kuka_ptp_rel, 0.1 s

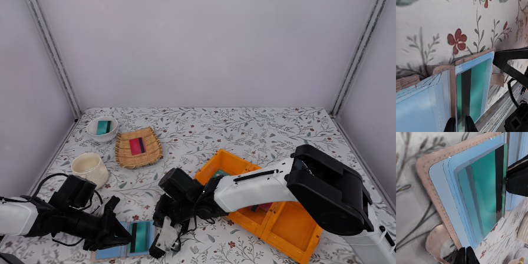R joints 66 132 87 -4 -10 -100, 206 134 13, 12 66 -74, 12 73 67, 0. L joints -27 72 15 -4 37 -46, 152 209 20, 7 -71 -70, 12 -69 71, 8. Camera -165 -3 668, 76 3 -65, 3 -100 -2

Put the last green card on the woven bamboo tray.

L: PTP_REL {A1 -0.09, A2 -0.24, A3 -0.16, A4 0.15, A5 -0.16, A6 -0.22}
L: GRIP(8.2)
